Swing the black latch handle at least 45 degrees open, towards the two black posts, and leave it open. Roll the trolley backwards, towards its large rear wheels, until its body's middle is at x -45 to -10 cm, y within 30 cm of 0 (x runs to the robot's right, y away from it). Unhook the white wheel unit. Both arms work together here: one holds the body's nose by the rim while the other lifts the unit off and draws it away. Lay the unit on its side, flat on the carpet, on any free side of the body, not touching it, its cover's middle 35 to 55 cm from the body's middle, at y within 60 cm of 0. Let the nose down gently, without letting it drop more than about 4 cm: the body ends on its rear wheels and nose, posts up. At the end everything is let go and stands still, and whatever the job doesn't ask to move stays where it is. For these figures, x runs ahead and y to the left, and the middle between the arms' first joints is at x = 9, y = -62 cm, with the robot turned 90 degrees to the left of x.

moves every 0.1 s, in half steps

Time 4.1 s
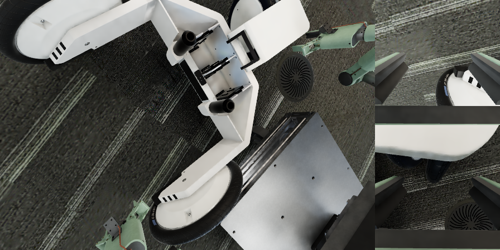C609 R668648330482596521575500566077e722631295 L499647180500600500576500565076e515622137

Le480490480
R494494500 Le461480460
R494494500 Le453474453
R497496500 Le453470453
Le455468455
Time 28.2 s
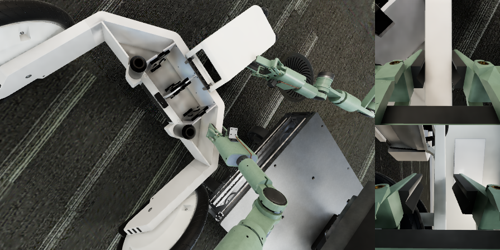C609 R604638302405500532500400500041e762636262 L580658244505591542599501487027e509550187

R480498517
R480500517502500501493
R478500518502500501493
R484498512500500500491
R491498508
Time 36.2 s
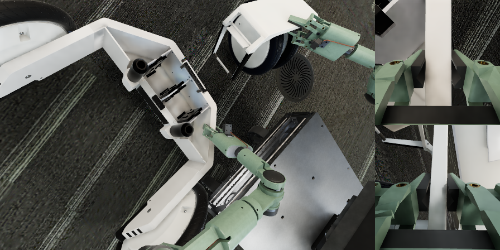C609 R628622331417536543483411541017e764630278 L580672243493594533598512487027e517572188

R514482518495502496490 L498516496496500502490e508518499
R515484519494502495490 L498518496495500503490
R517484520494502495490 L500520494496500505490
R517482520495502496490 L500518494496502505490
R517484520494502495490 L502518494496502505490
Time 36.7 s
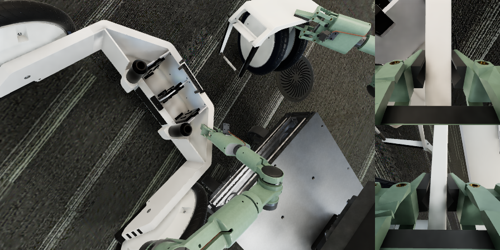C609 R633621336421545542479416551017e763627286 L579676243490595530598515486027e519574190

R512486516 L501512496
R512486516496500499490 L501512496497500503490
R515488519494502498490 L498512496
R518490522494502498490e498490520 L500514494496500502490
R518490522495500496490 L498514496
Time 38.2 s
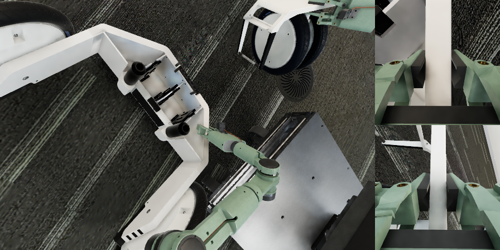C609 R649622348429562534475433570016e766617300 L578683243484595526597520486027e525577192

R511496512494500500490e514480515 L501506496
R515498516491500498490e517478517 L501506496
R520500520491502498490 L501506496
R520498517491502498490 L501506496499500502490
R520498517491502498490 L501506496
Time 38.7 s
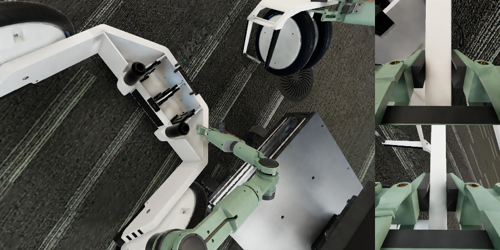C609 R654623352432568529473441576016e769613304 L578684242484595526597520486027e525577192

R520500517491502498490 L501506496497502500490
R512498513494502500490 L501504496
R512498513494502500490 L502504494497500500536
R517502515490502499490 L504504495499502502536
R518504516490502499490 L504502495499504502533
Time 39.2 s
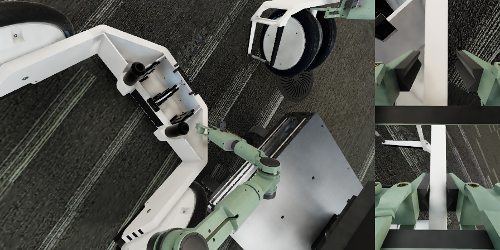C609 R659625355434572524473448581016e771610306 L579683244484595526597520487054e526577192

R518504516491500498490 L498504493497502500514
R518504516491502498490 L500502497
R518502516490502499490
R514502515492502501490
R514506512490502499490
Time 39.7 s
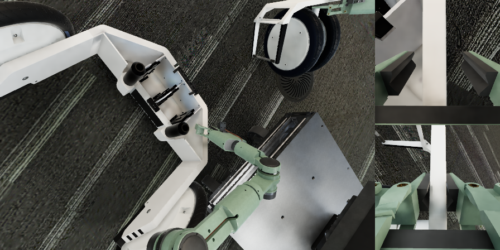C609 R665628359437575519471455585016e772607307 L579684243484595526597520486061e526577192

R515510510486502498490
R516512509484502497490
R516512509486502498490
R513510509489502498490
R506514505489502498490
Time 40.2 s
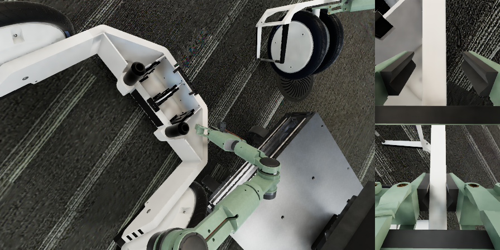C609 R670633361440580510470466589016e772605310 L579684243484595526597520486061e526577192

R500518503490502499490
R499522502489502501490 L500498500
R499522502489502501490
R499522502489504498490 L500498500
R497514500492504501490
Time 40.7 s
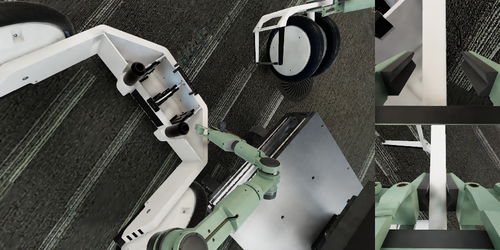C609 R671640361442582504469474592016e769606311 L579684243484595525597520486061e526577192

R487510499492502501490 L500494500
R477512496490502499490 L501490498
R474510493490504499490 L500488500
R474510493490504499490 L499488502
R480506496492502501490 L500492500
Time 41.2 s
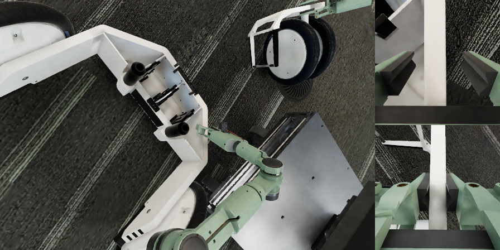C609 R666645360444583498468481593016e764607313 L579682243485595525597520485061e525576193

R477502496493502502490 L500488500
R474500493492504501490 L500482500
R470502492490504499490 L499480502
R470502492490504499490 L499480502
R468502491493504499490 L500480500
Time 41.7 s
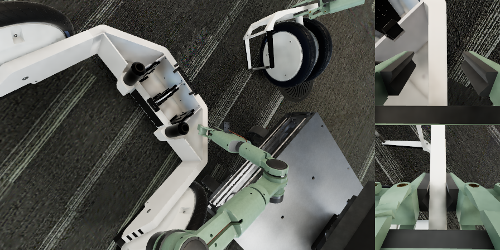C609 R660647358446584494468486594016e758609316 L579677243485595525597520485061e525574193

R470500492492504501490 L500480500
R470502492492504501490 L500480500
R478498494494504500490 L499488502
R478498494494504500490 L499488502e502484507
R474502493493504499490 L500484500e502480507
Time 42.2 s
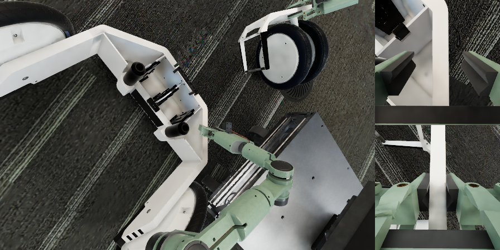C609 R654648356447584491468490594016e752610317 L579673243484595525597520486061e524570194

R468504491492504501490 L499480502
R468502491492504501490 L500482500
R470502492493504499490 L500482500
R470502492493504499490 L500482500
R470502489492504501490 L499482502
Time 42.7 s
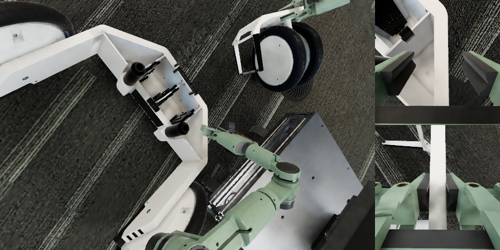C609 R648651354448584487467494594016e745611318 L579669243485596525597520485061e524567194

R470504489492504501490 L499482502
R478500494494506500490 L500488500
R478500494496506502490 L500488500
R473502492 L500488500
R470504489 L500486500
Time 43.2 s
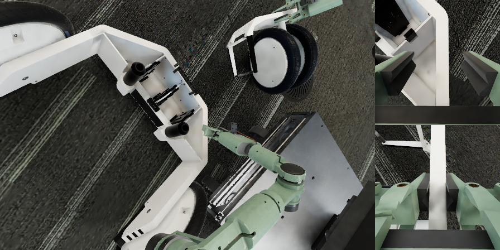C609 R642653352448584486468496595016e740613318 L579665243485595525597520485061e523565195

R468502491 L500486500
R470502492 L499486502
R470502492 L500488500
R470504492 L500488500
R471504493 L500488500
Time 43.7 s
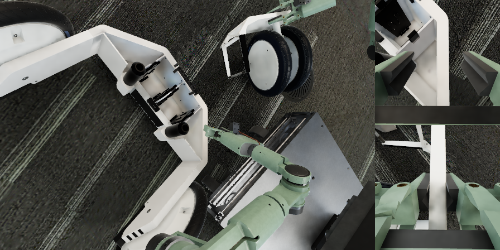C609 R635653350447584485472499596016e735614318 L579662243485596525597520486061e523563195

R476508494 L499490502
R474510496 L500492500
R473512495 L500492500
R473512495 L500492500
R473512495504496501490 L500492500
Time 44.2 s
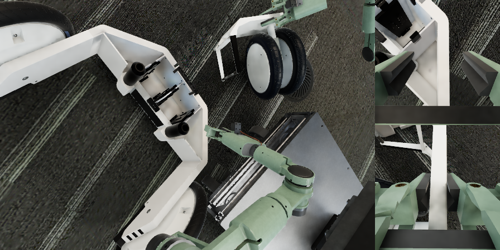C609 R628656348447583485473500596018e730616317 L579660243485595525597520486061e523561195

R476514494504494501490 L500492500
R476514494504494501490 L499494502
R477516496 L499496502
R479516497504494501490
R480520496504494501490
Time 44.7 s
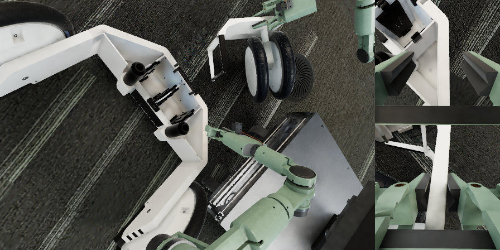C609 R621660346446583485474501597019e725617316 L579659243485595525597520486061e523561195

R480520496504494501490
R480520496504492501490
R480520496507492501490
R483520495507492501490
R484522497507490501490
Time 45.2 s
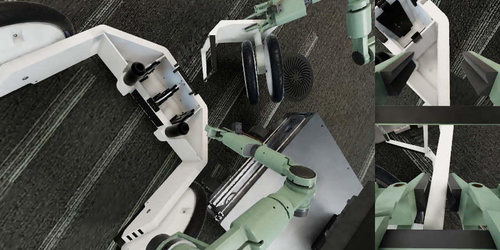C609 R617665345446583486474500597020e722619314 L579659243484595525597520486061e523561195

R487524497506490500490
R486524495
R484520497500498503482
R500500500500500500485
R500500500500500500485
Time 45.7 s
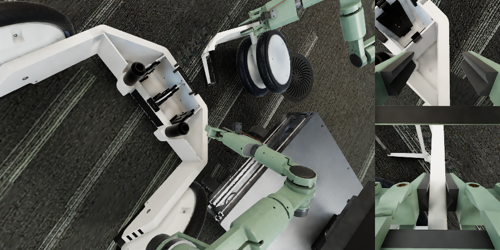C609 R618673344450585485468497595016e721620312 L579659243485595525597520486061e522561195

R498492499502496501485
R499490502
R502482504
R502486501
R497492500
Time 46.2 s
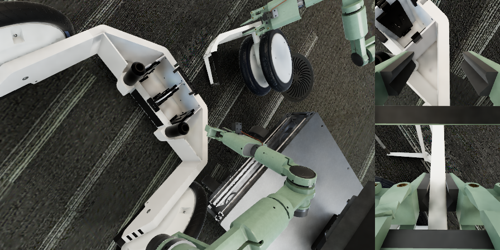C609 R619671345450586486464495593016e721620313 L579659243484595525597520486061e522561195

R496494499
R496494499
R490500496497504503490
R486506495496504505490
R486510495496504505490
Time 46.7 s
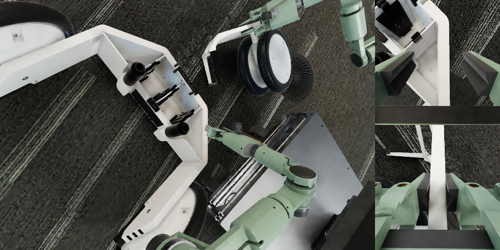C609 R618672344449585486465495594016e721620312 L579659243485595525597520486061e522561195

R486510495495502503490
R486510495495502503490
R484510497496502505490
R489508498496502505490
R490508496496504505490
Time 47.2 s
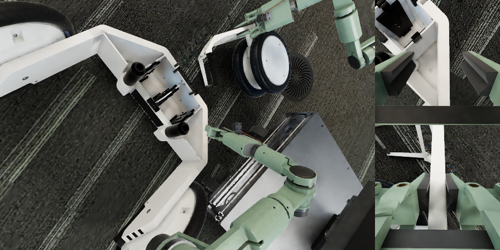C609 R615676344446583484466496594016e720622310 L579659243485595525597520486061e522561195

R487510497495504506490
R487512497495502506490
R487512497495502506490
R490510496495504506490
R491510498495504506490
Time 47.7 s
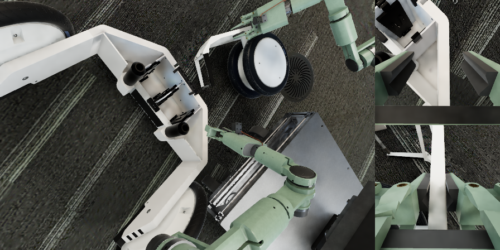C609 R612680343442579482467497594016e720623308 L579659243485595525597520486061e522561195

R493512499493502508490
R491510498493502508490
R494508498495502506490
R494508498496502505490
R496504499
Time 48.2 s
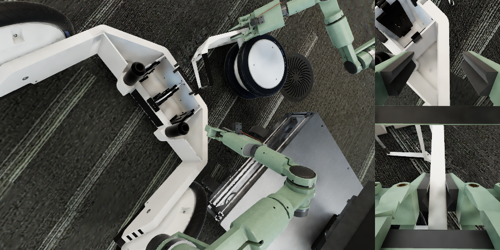C609 R611683342438576479467499594016e720625306 L579659243485595525597520486061e522561195

R496504499497502503490
R496506499496502505490
R497506500496502505490
R497504500496502505490
R496504499
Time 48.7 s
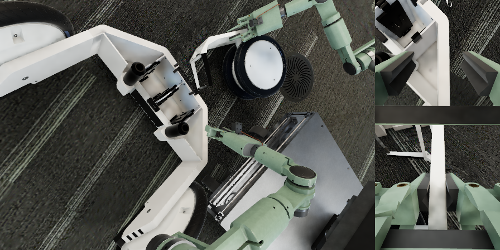C609 R611685342435573478468500595016e720625305 L579659243484595525597520486061e522561195

R496502499497502503490
R497502500
R497502500496502502490
R497502500
R497504500
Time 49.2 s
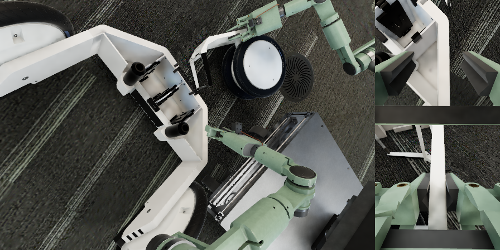C609 R610685343434572478468500595016e719625305 L579659243485595525597520486061e522561195

R498504499497502503490
R500504500
R500504500
R500504500
R502506501
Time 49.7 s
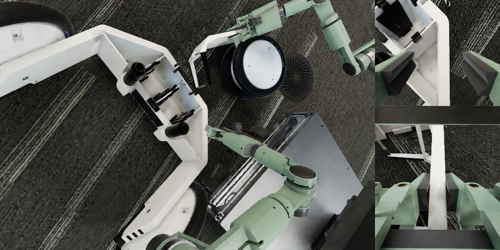C609 R610685343433570478468500595016e719626305 L579659243484595525597520486061e522561195

R500508500
R500508500
R501506498
hold
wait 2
R502502501497500500515
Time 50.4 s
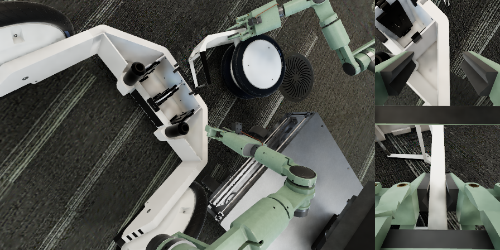C609 R609685344432570478469500595016e719626305 L579659243484595525597520486061e522561195

R502502501497500500515
R501502498500500500514
R501502498503500500505
hold
hold
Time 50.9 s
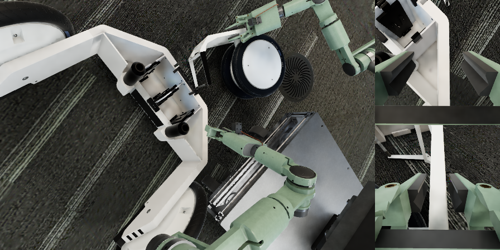C609 R609685343432570478470501595029e719626305 L579659243484595525597520486061e522561195

hold
R500486500
R500470500
R500440500500500500511
R500414503500500500511
R500400503502498501508
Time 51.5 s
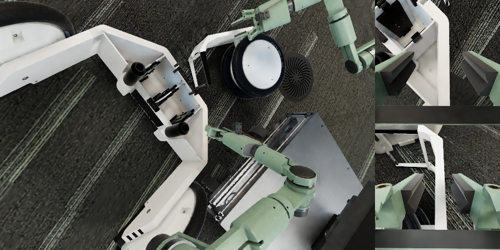C609 R609672343432570477470502595038e720624307 L579659243484595525597520486061e522561195

R500396503
R500440503
R500484503
hold
hold
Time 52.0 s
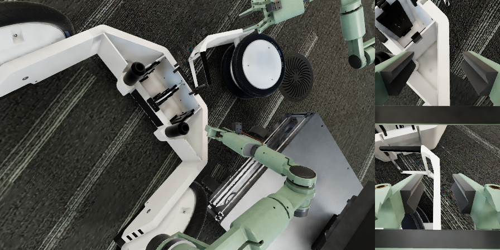C609 R609660344431569478469501595039e721621311 L579659243484595525597520486061e522561195

hold
hold
hold
hold
hold
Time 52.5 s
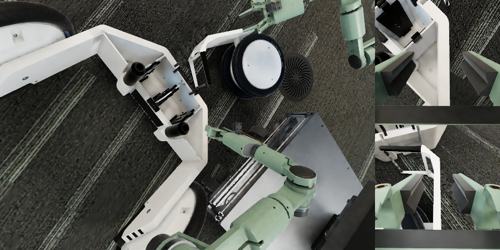C609 R609660344431569477469501595039e721621311 L579659243484595525597520486061e522561195

hold
hold
hold
hold
hold
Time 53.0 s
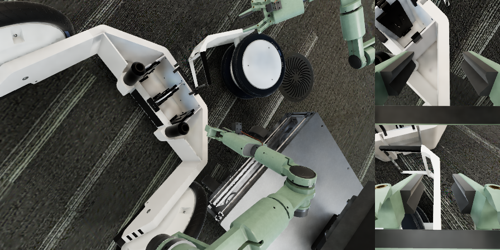C609 R609660344432569477469501595039e721621311 L579659243484595525597520486061e522561195

done
